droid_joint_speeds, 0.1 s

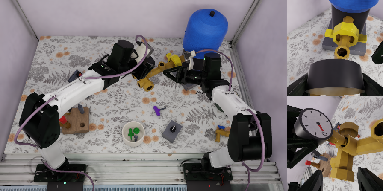R joints 5 84 53 0 -58 25, 359 -133 226, 38 88 -28, 47 -44 -76, 38. L joints -39 101 84 -13 9 5, 392 -48 253, 56 -66 -49, -76 -65 1, 54. Camera -161 4 956, 49 -4 -87, -1 -100 4

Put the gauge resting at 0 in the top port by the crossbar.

[0.00, 0.00, 0.00, 0.00, 0.00, 0.00, 0.59, 0.00, 0.00, 0.01, -0.01, -0.01, 0.00, 0.86]
